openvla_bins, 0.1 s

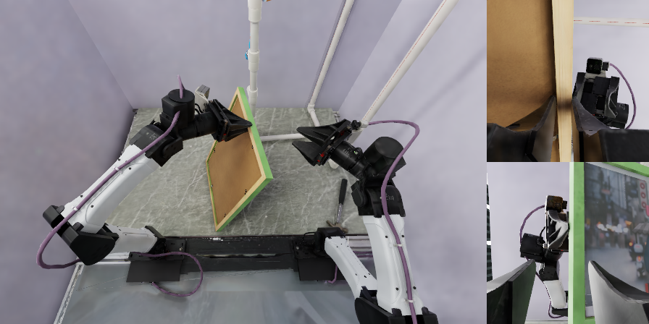R 153 -68 550, -68 -63 37, -1 52 86, 52. L 6 -105 585, 81 -30 50, 28 -55 -79, 16. Camera 855, 2 -52 -86

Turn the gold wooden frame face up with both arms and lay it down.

118 129 127 128 126 124 151 117 129 127 128 134 125 0
